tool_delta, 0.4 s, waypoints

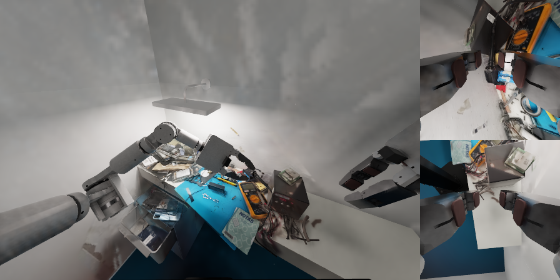R 453 335 244, -20 97 14, 59 0 81, 59. L 204 450 447, 84 54 -1, -51 79 -33, 52. Base. Camera 580, 0 50 87, 100 0 0

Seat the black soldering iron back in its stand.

R501500500500500500499 L499498494500501499498 B500500501
